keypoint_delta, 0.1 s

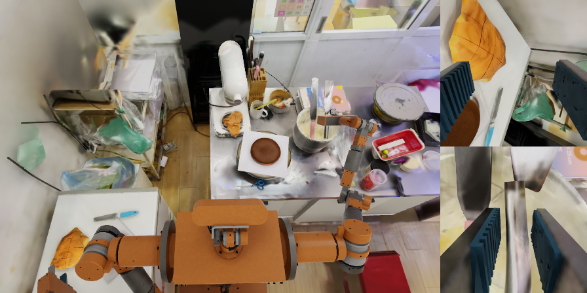R 574 1136 786, -2 78 62, 100 -1 4, 21. L -645 1158 46, -53 55 65, -35 -84 42, 60. Camera 1368, 1 88 48, 100 -1 0

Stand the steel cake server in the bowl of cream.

R499537498513501500490501499 L500500500502504498498496501
